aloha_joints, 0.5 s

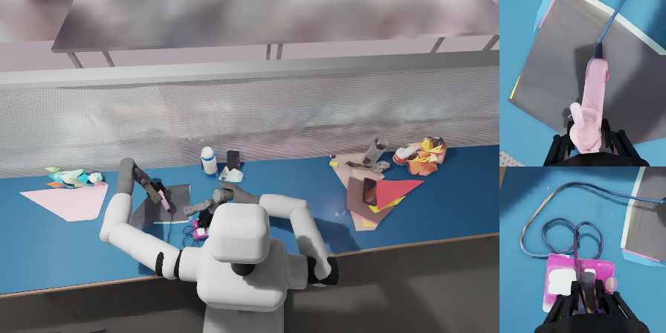R joints 61 -7 -92 -67 22 34 48, 275 238 86, -23 49 -84, 91 42 0, 21. L joints -53 61 62 -52 17 -60 -66, 429 472 75, 0 -26 -97, -67 72 -19, 32. Camera -181 -12 1388, 52 2 -85, 5 -100 1
[-0.918, 1.064, 1.085, -0.901, 0.296, -1.046, -1.153, 0.45, 1.064, -0.120, -1.605, -1.172, 0.387, 0.595, 0.835, 0.29]

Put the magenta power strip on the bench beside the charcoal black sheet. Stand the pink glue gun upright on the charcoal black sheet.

[-0.995, 0.963, 1.249, -0.723, 0.308, -1.092, -1.086, 0.00, 1.015, -0.111, -1.619, -1.143, 0.301, 0.591, 0.855, 0.01]
